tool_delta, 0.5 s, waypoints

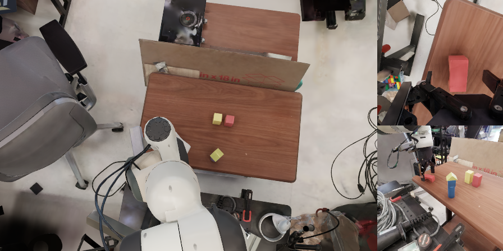R -78 1215 172, 0 100 0, -19 0 98, 88. Camera 1239, 0 98 21, 100 0 0

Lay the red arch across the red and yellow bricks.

R500499498500500500457
